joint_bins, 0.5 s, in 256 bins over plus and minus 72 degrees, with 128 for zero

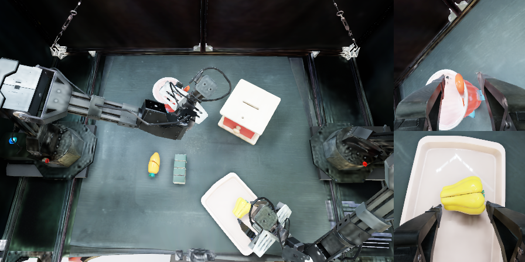R joints 53 21 26 -54 62 130, -197 -137 30, 47 53 -71, 76 -65 1, 57. L joints -2 19 12 61 73 -76, 170 56 143, 83 -4 -55, -39 -74 -54, 41. Camera -206 7 778, 35 2 -94, 1 -100 -1

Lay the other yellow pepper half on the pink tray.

128 121 128 131 131 121 62 120 121 129 124 132 130 182
